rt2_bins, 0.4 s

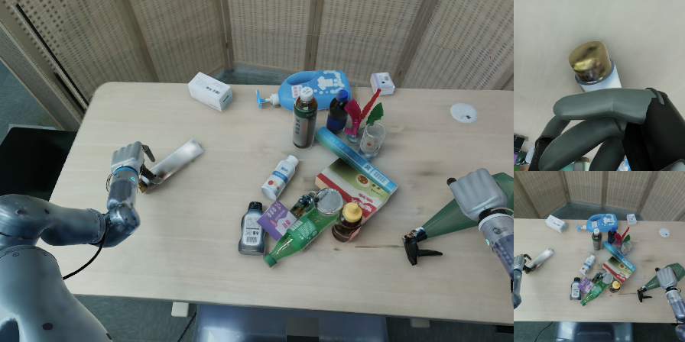R 402 -386 93, 5 -11 -99, 90 44 0, 93, tips -49 69 130, -58 150 131, -60 81 85, -70 68 75, -75 71 47. L 472 393 54, 23 -38 -90, 86 51 0, 62, tips -10 82 128, 3 136 140, 8 93 80, 28 73 79, 49 83 86. Camera 26 26 850, 50 10 -86, 9 -99 -6

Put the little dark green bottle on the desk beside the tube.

0 128 128 128 128 128 128 7 128 128 128 128 128 128 128 128 128 128 128 128 128 128 128 122 93 153 133 137 124 80 128 128 128 128 128 128 128 128 128 128 128 128 128 128 128
